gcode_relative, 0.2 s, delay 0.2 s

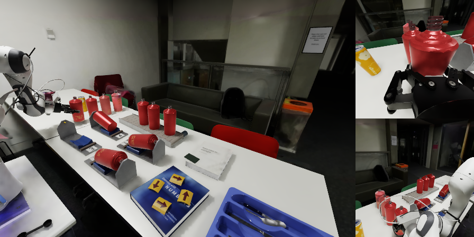R 505 547 113, 93 -15 -35, -18 -98 -6, 84. Camera 107 -782 570, 72 56 -41, 62 -79 2

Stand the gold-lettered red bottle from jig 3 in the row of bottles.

G91 G1 X-0.1 Y0.1 Z0.8 A0.0 B0.0 C0.0 S43.5
